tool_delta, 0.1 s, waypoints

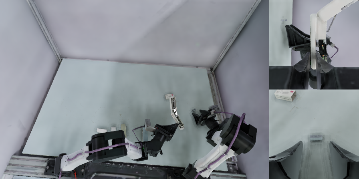R 406 904 423, -39 16 91, 92 0 40, 50. L 234 825 309, 54 -1 84, -1 -100 -1, 9. Camera 938, 2 84 54, 100 -2 0

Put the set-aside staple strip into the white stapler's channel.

R491502508500500500501 L500500501501500500491
